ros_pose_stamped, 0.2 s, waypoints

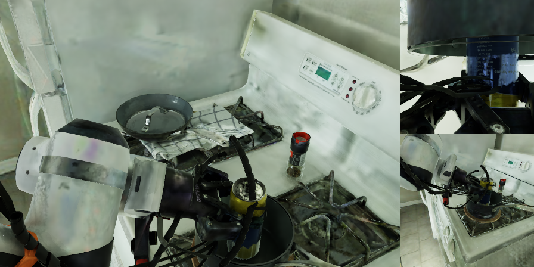R 535 -103 158, 78 -50 -37, 54 84 1, 57. Camera 216 -362 594, 51 63 -58, 78 -63 0
pose: {position: {x: 0.5350, y: -0.1027, z: 0.1579}, orientation: {x: 0.236, y: 0.792, z: -0.155, w: 0.542}}
gripper: {position: 0.0569}

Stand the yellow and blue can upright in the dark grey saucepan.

pose: {position: {x: 0.5349, y: -0.1027, z: 0.1579}, orientation: {x: 0.234, y: 0.792, z: -0.156, w: 0.541}}
gripper: {position: 0.0169}
